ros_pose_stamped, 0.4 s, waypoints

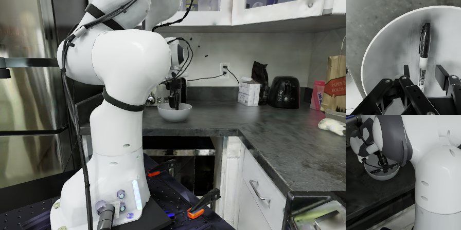R 427 388 38, 2 -7 -100, 73 68 -3, 45. Camera -149 -447 298, 54 80 -26, 83 -56 0
pose: {position: {x: 0.4272, y: 0.3878, z: 0.0378}, orientation: {x: 0.401, y: 0.916, z: -0.027, w: 0.025}}
gripper: {position: 0.0453}

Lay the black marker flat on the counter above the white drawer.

pose: {position: {x: 0.4267, y: 0.3889, z: 0.0292}, orientation: {x: 0.410, y: 0.912, z: -0.013, w: 0.025}}
gripper: {position: 0.0446}
